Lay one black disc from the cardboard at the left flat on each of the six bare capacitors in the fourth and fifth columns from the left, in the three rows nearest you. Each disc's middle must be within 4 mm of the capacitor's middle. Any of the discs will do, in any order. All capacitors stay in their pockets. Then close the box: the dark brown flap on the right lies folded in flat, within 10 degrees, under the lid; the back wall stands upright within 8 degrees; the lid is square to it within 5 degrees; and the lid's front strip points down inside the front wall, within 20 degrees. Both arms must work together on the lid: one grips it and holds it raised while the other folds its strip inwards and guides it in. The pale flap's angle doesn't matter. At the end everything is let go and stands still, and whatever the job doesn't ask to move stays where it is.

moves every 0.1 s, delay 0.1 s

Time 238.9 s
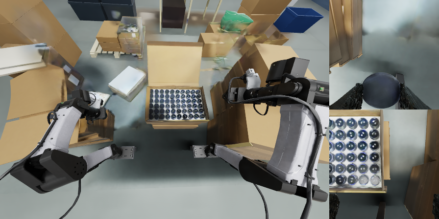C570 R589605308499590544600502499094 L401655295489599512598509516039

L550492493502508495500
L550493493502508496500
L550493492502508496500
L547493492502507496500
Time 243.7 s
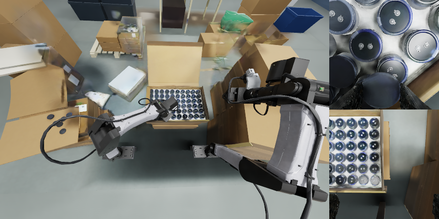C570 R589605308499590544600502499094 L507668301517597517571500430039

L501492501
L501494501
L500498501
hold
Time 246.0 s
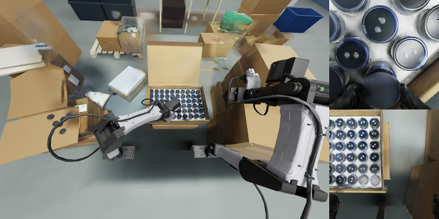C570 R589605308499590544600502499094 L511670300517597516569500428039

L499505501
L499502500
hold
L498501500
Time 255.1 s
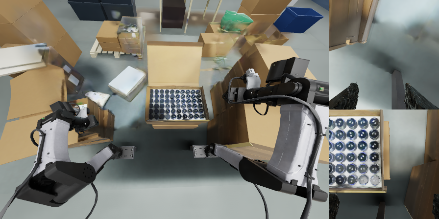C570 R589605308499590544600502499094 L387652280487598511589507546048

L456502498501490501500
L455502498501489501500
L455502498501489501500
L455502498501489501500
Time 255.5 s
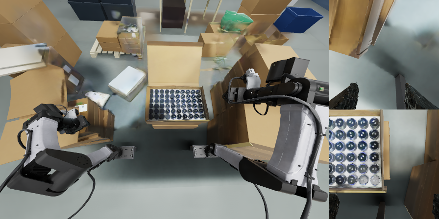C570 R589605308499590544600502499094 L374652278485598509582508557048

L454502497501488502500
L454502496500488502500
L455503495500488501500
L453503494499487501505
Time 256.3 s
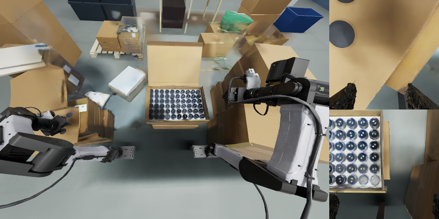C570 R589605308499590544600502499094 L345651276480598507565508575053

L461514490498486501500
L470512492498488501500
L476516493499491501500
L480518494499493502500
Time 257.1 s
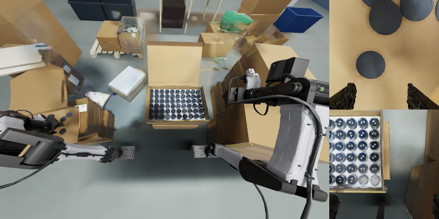C570 R589605308499590544600502499094 L331656274478597504555509583053

L488518495498495501500
L489517495499496502500
L490517495499496502500
L492518494498496501500
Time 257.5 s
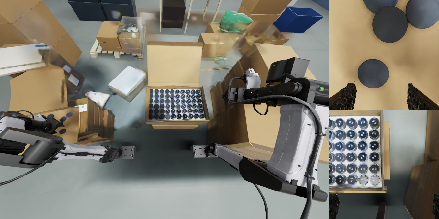C570 R589605308499590544600502499094 L328658274476597505554509584053

L496519493498496499500
L498519493497497498500
L500518492497497498500
L500518492497497498500
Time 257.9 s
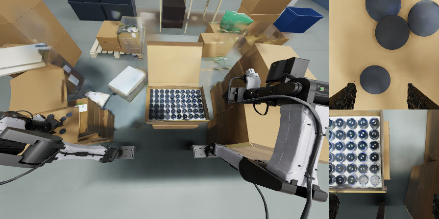C570 R589605308499590544600502499094 L327658274475597505553510584053

L500517492497497498500
L500517492497497498500
L501515493498497498500
L500509495499497499500
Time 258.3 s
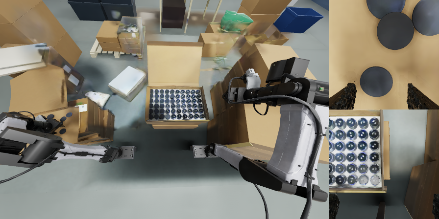C570 R589605308499590544600502499094 L327661273476597503553510584053

L499503498
hold
hold
hold
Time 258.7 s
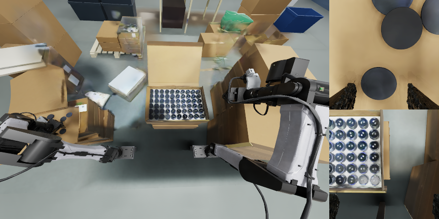C570 R589605308499590544600502499094 L327662272476597502551511586053

hold
L501504499499500498500
L501508498
L501509498499500497500
L500508497499500497500
L500508497
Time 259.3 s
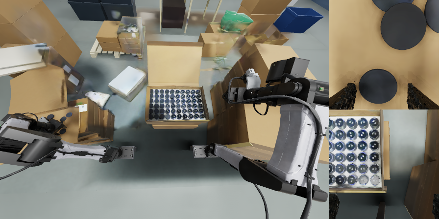C570 R589605308499590544600502499094 L327665272478597501550510586053

L500508497499500497500
L500507498
L500507498
L500507498
L500507498499500498495
L500507498499500498495
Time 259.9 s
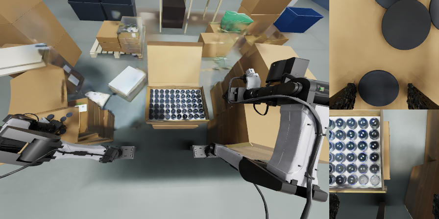C570 R589605308499590544600502499094 L327666272479598501550510586052

L500507497499500498495
L500507497499500498495
L500507497499500498495
L500507497499500498495
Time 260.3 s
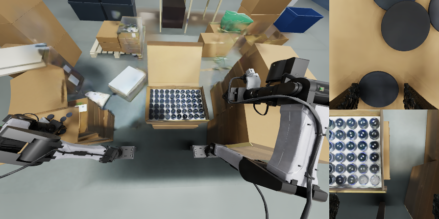C570 R589605308499590544600502499094 L327666272479598501550510586045

L501507497499500498495
L501507497499500497495
L502507497499500497495
L502507497499500497495
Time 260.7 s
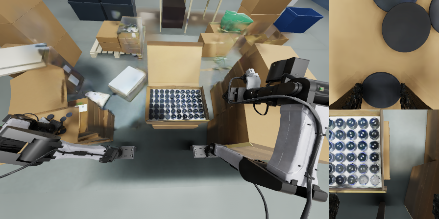C570 R589605308499590544600502499094 L327666272478598501550510586039

L502507497499500497495
L502507497499500497495
L502507497499500497508
L502507497499500497500
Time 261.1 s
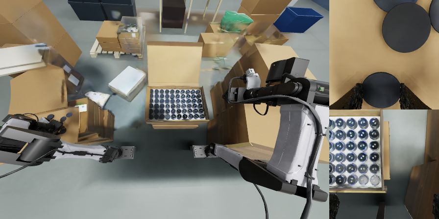C570 R589605308499590544600502499094 L327666272478598501550510586039

L502507497499500497500
L502507497499500497500
L502507497499500497500
L502507497499500497500
L502507497
L502507497499500497500
L502500498499500499506
L503493498500500501500
L503482498500500500500
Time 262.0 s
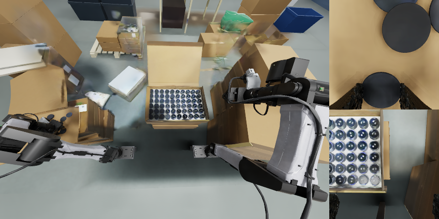C570 R589605308499590544600502499094 L327666272478598501550510586039

L503471498499500499500
L518459501499505498500
L532450505499509498500
L549460508499513497500
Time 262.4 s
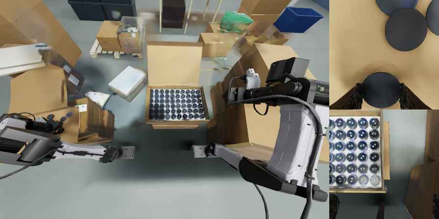C570 R589605308499590544600502499094 L327662271479598501550510586039

L555466512500516499500
L558479513501517498500
L557487512501517498500
L554489512501517498500
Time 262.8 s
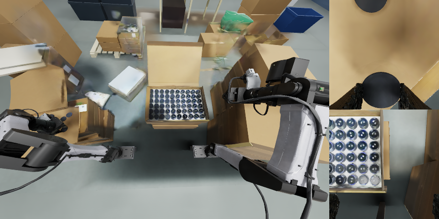C570 R589605308499590544600502499094 L341655273481598502560510579039

L551488513502517499500
L550487515503518500500
L551488514503517500500
L551489514504517500500
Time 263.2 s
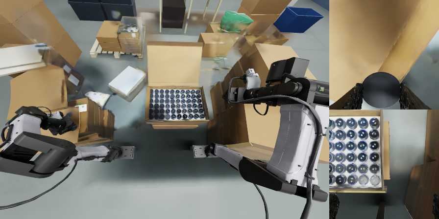C570 R589605308499590544600502499094 L355655276483599502571510570039

L551489515504517499500
L551490514504517499500
L551491514504516498500
L553492512503516498500
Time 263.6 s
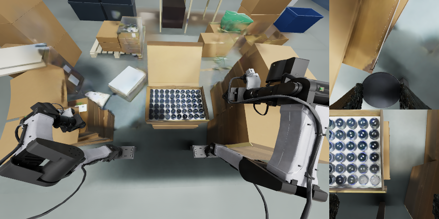C570 R589605308499590544600502499094 L369655280483598506581510558039

L554492511503515498500
L554493509503514497500
L554494507502513497500
L554494505502513496500
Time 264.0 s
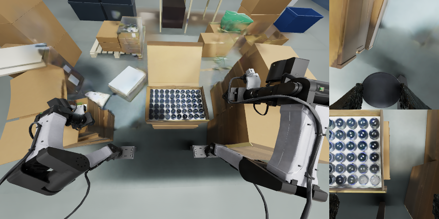C570 R589605308499590544600502499094 L383654285484598510589510544039

L553495505502513496500
L553495503502512496500
L553495503501512496500
L553495503501512496500
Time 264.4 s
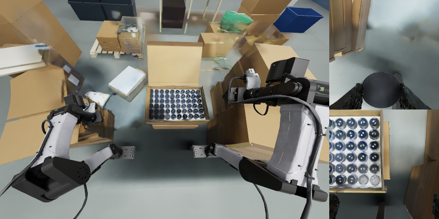C570 R589605308499590544600502499094 L397655289487598513595509530039

L551495502501511496500
L550496501501511497500
L549496500501510497500
L548496499501510497500
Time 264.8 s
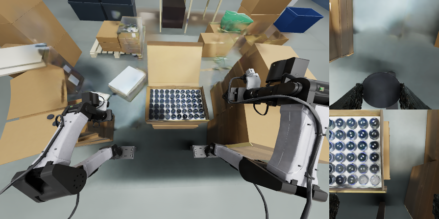C570 R589605308499590544600502499094 L412655293491598515599507515039

L547496500500510497500
L546496500500510497500
L546496502500511497500
L546495505501511498500
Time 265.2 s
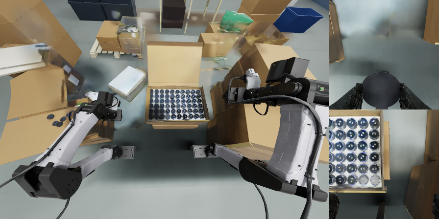C570 R589605308499590544600502499094 L427656294495599515600505502039

L545492509502511498500
L546490512503511497500
L546490514504511497500
L546490513504511497500
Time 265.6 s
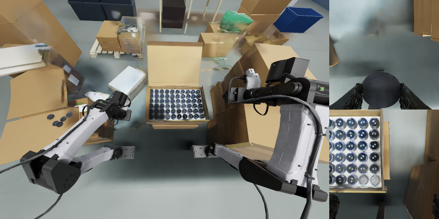C570 R589605308499590544600502499094 L440657295497599513599505488039

L547490513504511497500
L548490514505512496500
L548490514504512496500
L549490513504512496500
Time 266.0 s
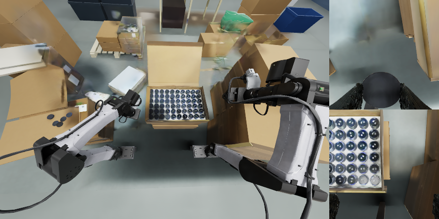C570 R589605308499590544600502499094 L454658298499599513597504475039

L550489513504513496500
L550490511504513496500
L550490511503513496500
L550490511503514496500
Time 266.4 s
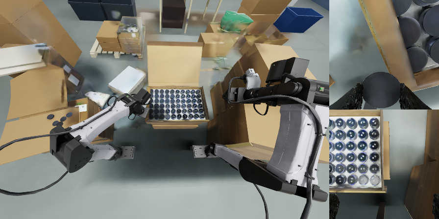C570 R589605308499590544600502499094 L468658302502599514593504463039

L550490510503514495500
L550490508502515495500
L552490507502516496500
L551490507501517496500
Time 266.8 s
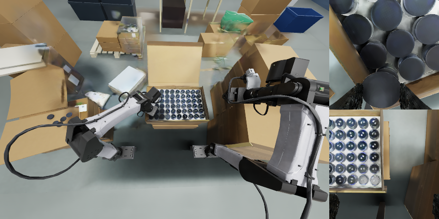C570 R589605308499590544600502499094 L481658307504599516588503453039

L551491505501518496500
L550492503500518496500
L549492502500517497500
L542500499499515497500
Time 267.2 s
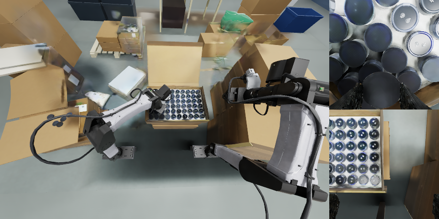C570 R589605308499590544600502499094 L496659312509598518581503442039

L532506495499513497500
L524510493498511498500
L523507495500510497500
L525503497501509495500
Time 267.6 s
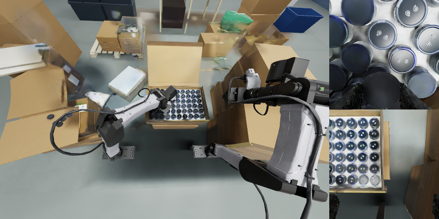C570 R589605308499590544600502499094 L503664312509598515576503435039

L524498498501508494500
L521497498501507494500
L519497498501506495500
L517498497501506495500
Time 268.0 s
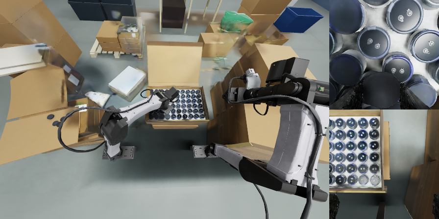C570 R589605308499590544600502499094 L505667313510598515574503433039

L516500496501505495500
L515501495501505495500
L513502493500505496500
L511502491499505497500
